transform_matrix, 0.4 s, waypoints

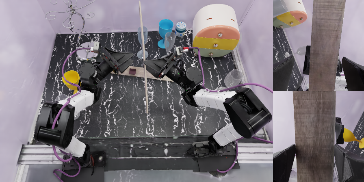R 318 -17 285, 62 74 26, 40 -1 -92, 69. L 356 53 285, 58 -79 19, -33 -1 94, 89. Camera -174 47 962, 47 -1 -88, -8 -100 -3
right matrix: 0.678 0.395 0.619 0.318 -0.672 -0.007 0.740 -0.017 0.297 -0.918 0.261 0.285; gripper: 0.069
left matrix: 0.746 -0.332 0.577 0.356 0.609 -0.010 -0.793 0.053 0.269 0.943 0.194 0.285; gripper: 0.089

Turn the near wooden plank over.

right matrix: 0.682 0.386 0.621 0.318 -0.669 -0.013 0.743 -0.017 0.295 -0.922 0.249 0.282; gripper: 0.051
left matrix: 0.730 -0.383 0.566 0.358 0.611 -0.005 -0.792 0.050 0.306 0.924 0.230 0.298
